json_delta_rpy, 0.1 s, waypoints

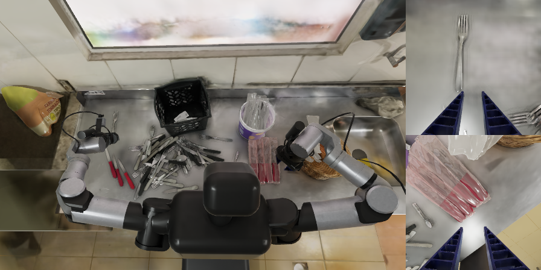R 240 -300 182, 0 1 -100, -71 -70 0, 35. L 438 543 70, 57 2 -82, 6 -100 2, 30. Camera -46 38 1219, 39 2 -92, 0 -100 -2

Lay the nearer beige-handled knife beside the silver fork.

{"right": {"position": {"x": 0.1, "y": 0.4, "z": 0.3}, "rotation": {"roll": 0.0, "pitch": 0.0, "yaw": 0.1}}, "left": {"position": {"x": -24.5, "y": -87.2, "z": 26.3}, "rotation": {"roll": -2.8, "pitch": 6.3, "yaw": 2.3}}}
